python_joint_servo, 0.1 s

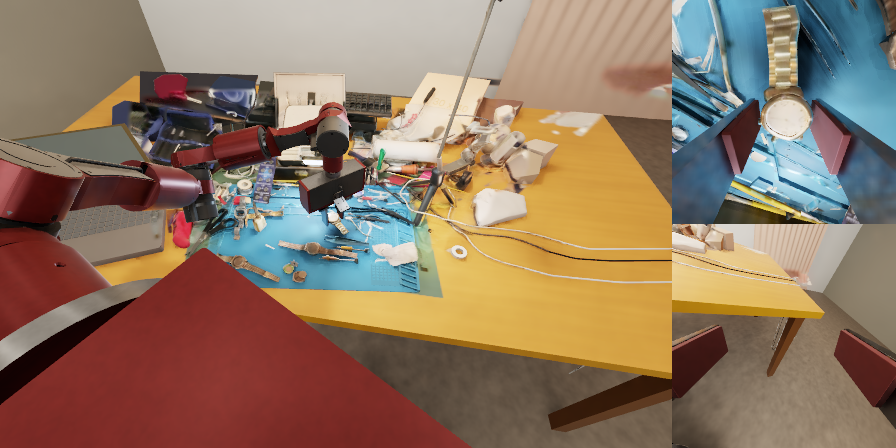R joints 74 -67 -79 -127 18 43 -8, 428 -425 89, 94 -1 -33, 9 -95 29, 92. L joints -129 -63 141 -101 -47 105 58, 537 383 30, -1 0 -100, -94 35 1, 40. Torso joints 502. Base. Head 37 49. Camera 81 35 656, 53 39 -75, 60 -80 0
right.servo_j([1.299, -1.161, -1.385, -2.221, 0.308, 0.743, -0.140])
right.gripper.move(0.092)
left.servo_j([-2.250, -1.108, 2.468, -1.760, -0.828, 1.825, 1.005])
left.gripper.move(0.040)
torso.move(0.502)
base.move(0.000, 0.000, 0.000)
head.move(0.649, 0.851)

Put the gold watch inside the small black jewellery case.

left.servo_j([-2.320, -1.105, 2.443, -1.793, -0.897, 1.902, 0.983])
left.gripper.move(0.000)
base.move(0.000, 0.000, 0.001)
head.move(0.647, 0.849)
